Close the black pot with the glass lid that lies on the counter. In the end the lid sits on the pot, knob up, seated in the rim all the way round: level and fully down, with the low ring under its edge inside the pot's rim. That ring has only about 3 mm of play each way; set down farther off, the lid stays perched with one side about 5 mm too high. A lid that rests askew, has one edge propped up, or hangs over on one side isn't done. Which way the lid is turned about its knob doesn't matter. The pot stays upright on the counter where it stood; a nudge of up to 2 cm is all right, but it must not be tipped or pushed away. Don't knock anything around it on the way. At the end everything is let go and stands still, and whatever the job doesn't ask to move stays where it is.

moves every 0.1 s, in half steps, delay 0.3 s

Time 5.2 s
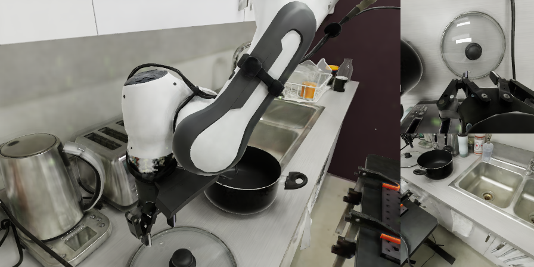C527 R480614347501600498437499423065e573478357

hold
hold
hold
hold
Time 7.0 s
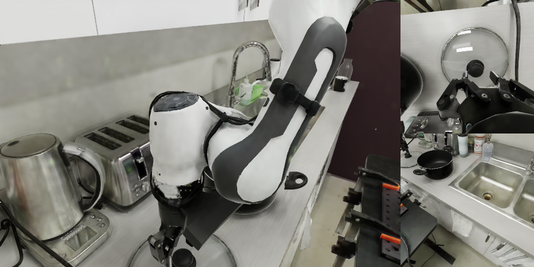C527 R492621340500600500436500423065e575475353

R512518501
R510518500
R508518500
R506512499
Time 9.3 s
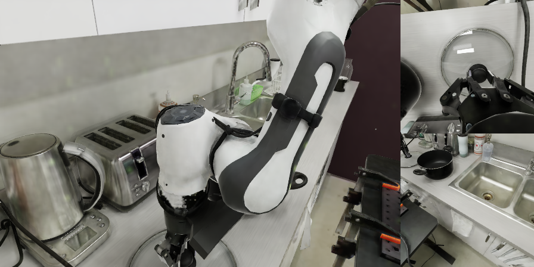C527 R494625340500600500436500423046e573477352

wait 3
R508488512
R514478521
R516446528
R518412532
R514368532
R514334528
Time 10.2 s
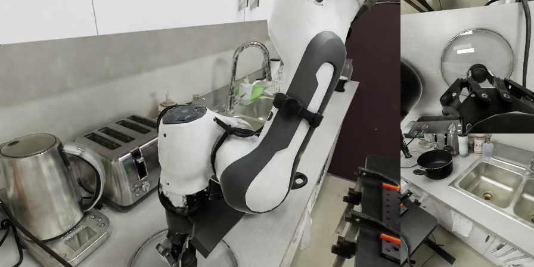C527 R495625341500600500436500423046e574476353

R515360516
R524356520497496495490
R533354526497496495490
R544376544495496495490
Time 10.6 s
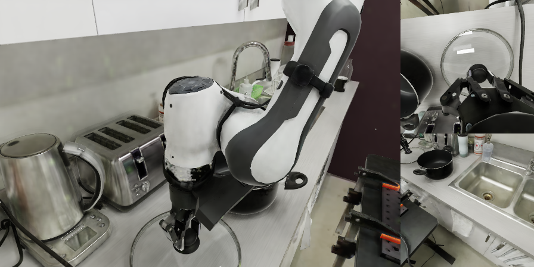C527 R495613346498600501435500424046e580468354

R550394562495496495490
R554416571495498495490
R544440552495498495490
R544456550495496497490
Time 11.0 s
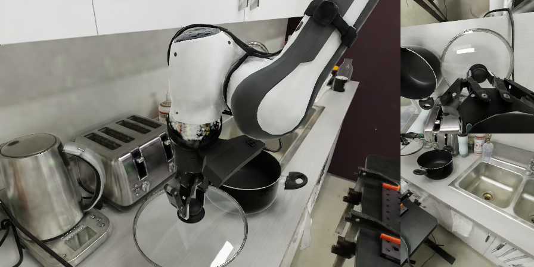C527 R499596352499600502436501424046e590458355

R544466552495496497490
R546470563493496496490
R534470552494496499490
R532472560494496501490
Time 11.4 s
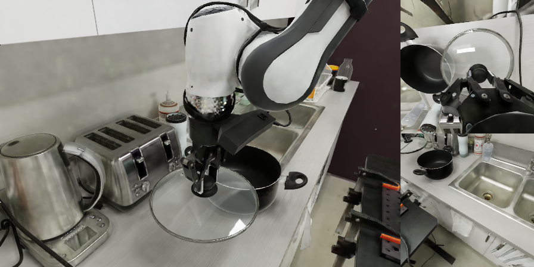C527 R506591363500600502435502424046e598453357

R534476562496496501490
R536478569496496501490
R527478557495498503490
R524480560495498503490
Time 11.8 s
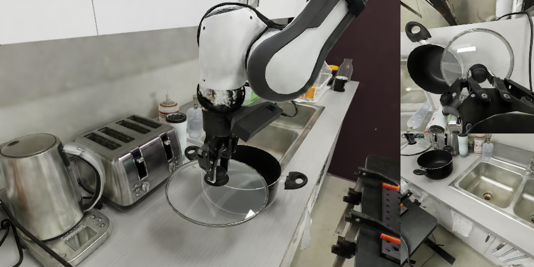C527 R513591372503600501436503424046e601451359

R523480562495496505490
R528482571495496505490
R520480560495496505490
R523480564495496505490
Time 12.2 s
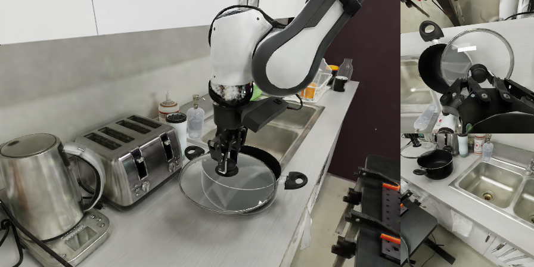C527 R520592382505600501435504424046e604450362

R523480566497496505490
R524482569497496505490
R516480557497498505490
R513480552497498505490
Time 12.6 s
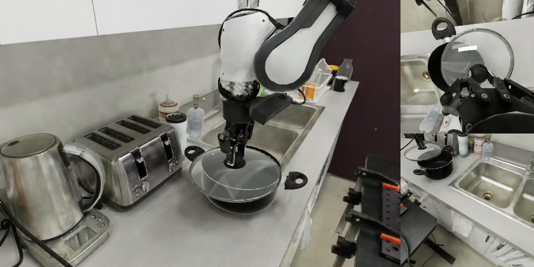C527 R526593392505600500436503424046e605450364

R507480544496496507490
R504480540496496507490
R503480535496496507490
R500478531496496507490
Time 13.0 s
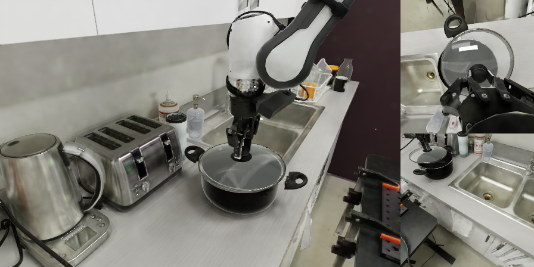C527 R531594401506600500435504424046e607449367

R493478521497496505490
R490478518499496506490
R488478518499498506490
R490478518499496506490
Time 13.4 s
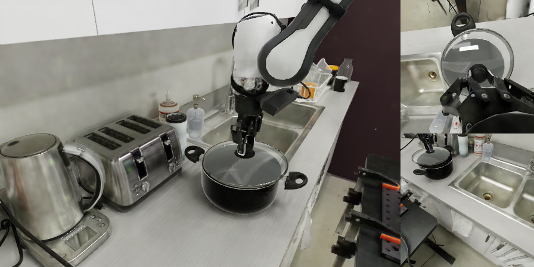C527 R535594407506600499436503424046e608449368

R491478523499496506490
R493480523499496506490
R490478518498496508490
R487478514498496508490
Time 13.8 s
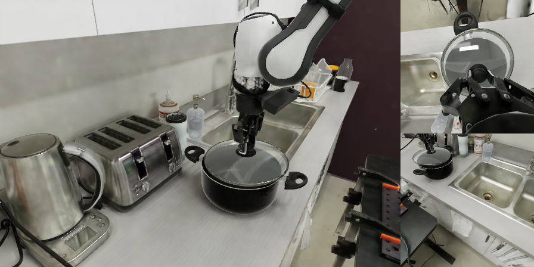C527 R536595408506600499435503424046e608449369

R484478509497496505490
R482478506497498505490
R480478506497498505490
R482478506499498506490
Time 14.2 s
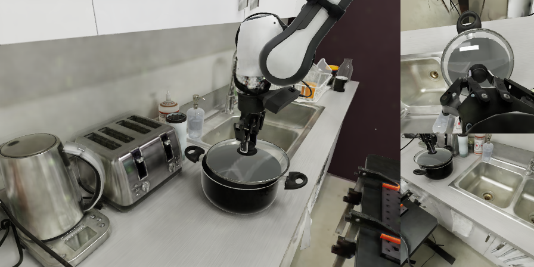C527 R537595410505600499436503424046e608449369

R485482505
R489490502
R494496499
hold
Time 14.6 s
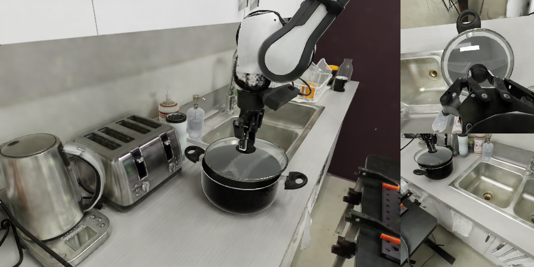C527 R536593411503600499436501423046e609449369

R502504498
R502504498
R502504498
R498516498
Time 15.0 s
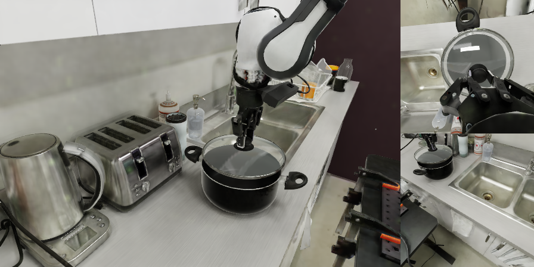C527 R534591411502600499437500423046e609449369

R493526496
R493526496
R492532498
R489532502
R487528503
R487526505
R487524505
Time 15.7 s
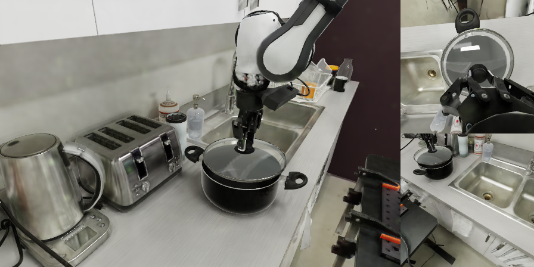C527 R535594410503600498437500423046e608449369

R487524505
R487522505
R486520507
R486518507
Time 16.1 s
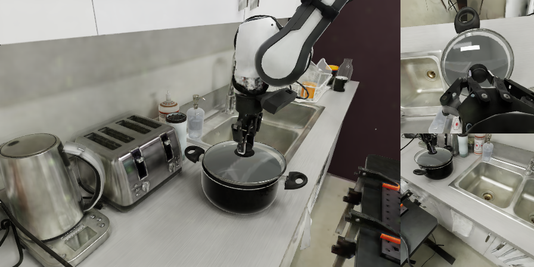C527 R535596410504600497437500423046e607451370

R486518507
R486518507
R488518508505500505490
R489518506505500505490
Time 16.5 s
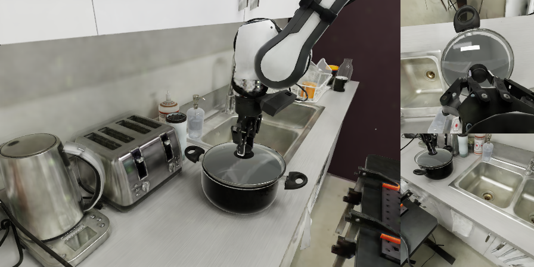C527 R535597410504600497437500423046e606451371

R490518506505500505490
R495518505505500505490
R497516503505500503490
R497516503
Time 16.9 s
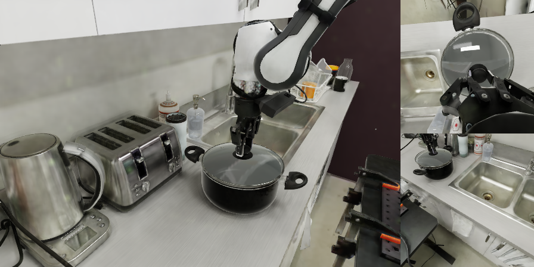C527 R534598410503600497437499423046e606452372

R500514502
R499512504
R499512504
R499512504
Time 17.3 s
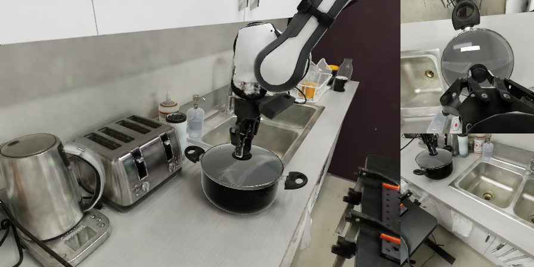C527 R534599410502600497437499423046e605452372

R500510502
R502508502
R502506500
R502504500
hold
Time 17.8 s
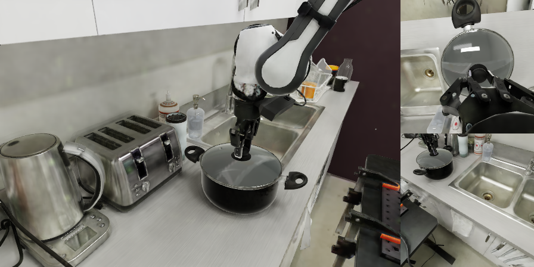C527 R533600411501600499437499422046e605452372

hold
hold
hold
hold
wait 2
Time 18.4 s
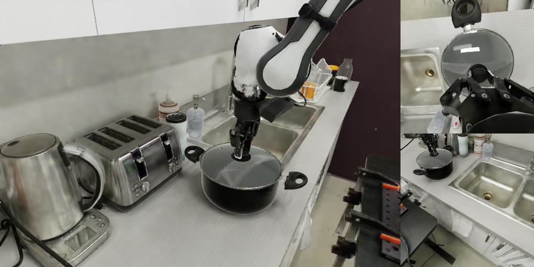C527 R533600411501600500437500422046e605452372

hold
R502502500500500500518
R502502500500500500518
R502502500500500500518
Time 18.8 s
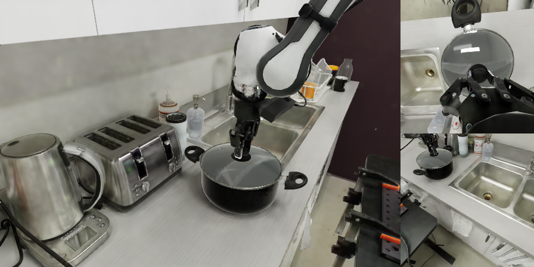C527 R533600411501600500437500423046e605452372

R500502498500500500511
R499502496
R499502496
R499502496
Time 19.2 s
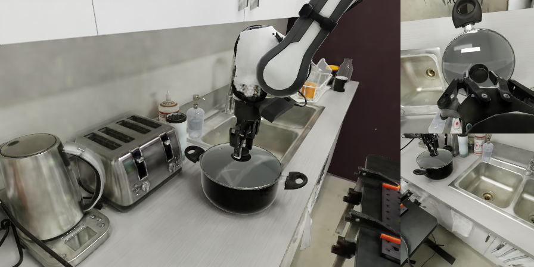C527 R534600411501600500436501423062e605453372

hold
hold
hold
hold
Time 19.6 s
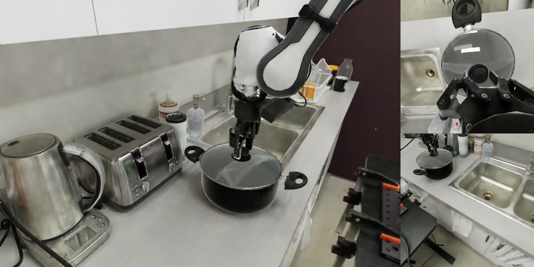C527 R534600411501600500436501423063e604453372

hold
R500482500498500500525
R498464500498500500525
R503428497498500500522
R508392493498500500513
R524370483
R537360471
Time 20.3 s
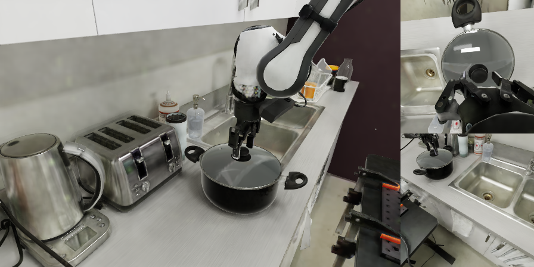C527 R533600411500600500437501423079e605452371

R546380467
R548402467
R540438474494498499500
R531464480494498499500
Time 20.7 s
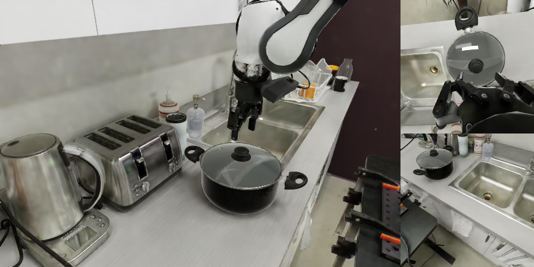C527 R533585411500600502436501423088e612447366

R524480483494498499500
R519488486493498496500
R515488489492498498500
R513486488494498499500
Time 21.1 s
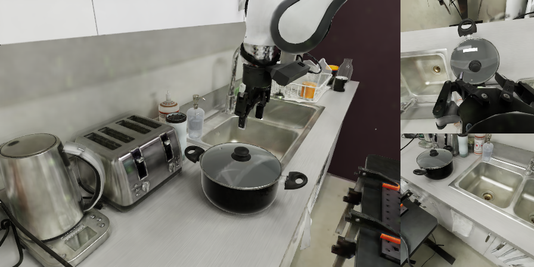C527 R536576409499600502436502423088e620442360

R510486492
R508488493
R505492495
R502498498
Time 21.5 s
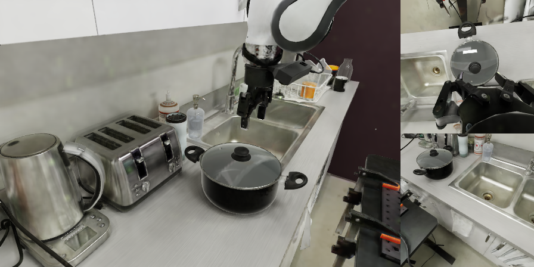C527 R538576408500600500436500423088e621442359

hold
hold
R498504502
R498502502
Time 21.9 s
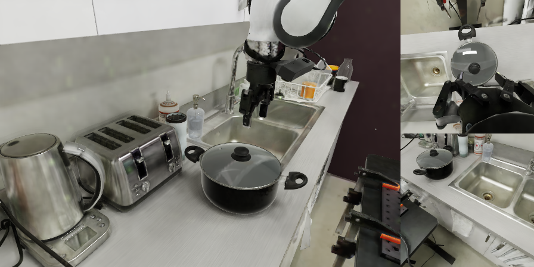C527 R539574407500600500437500423088e622442358

R498502502
R498502502
R498502502
R498502502
R498502502
R498502502
R498502502
R498502502
R498502502
R498502502
R498502502
R498502502
R498502502
R498502502
R498502502
R496502501
R496500501
R496500501
R495500503
R496500501
hold
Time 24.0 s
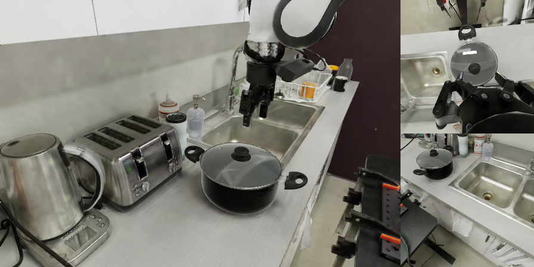C527 R539575407500600500436500423088e622442358

done
